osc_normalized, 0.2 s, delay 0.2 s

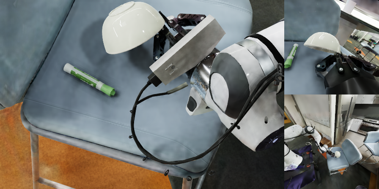R 583 -116 86, 56 -80 -23, -70 -60 38, 8. Camera 580 433 823, 3 -45 -89, -100 -8 0

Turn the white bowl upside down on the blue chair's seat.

[0.000, 0.000, -0.007, 0.001, -0.001, -0.004, 1.00]
